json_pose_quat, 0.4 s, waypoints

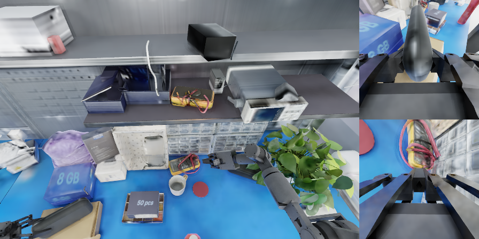R 643 -145 71, 41 59 -70, 75 23 63, 0. L 312 557 123, 42 -69 -59, -83 -56 6, 36. Base. Camera 104 4 926, 72 0 -70, -1 -100 -1
{"right": {"position": [0.643, -0.145, 0.071], "rotation": [0.020, 0.487, 0.783, 0.387], "gripper": 0.000}, "left": {"position": [0.312, 0.557, 0.123], "rotation": [0.236, 0.792, -0.408, 0.388], "gripper": 0.036}, "base": [0.000, 0.000, 0.000]}

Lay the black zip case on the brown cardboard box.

{"right": {"position": [0.643, -0.144, 0.071], "rotation": [0.020, 0.487, 0.783, 0.386]}, "left": {"position": [0.313, 0.556, 0.121], "rotation": [0.236, 0.792, -0.407, 0.389], "gripper": 0.074}, "base": [0.000, 0.000, 0.002]}
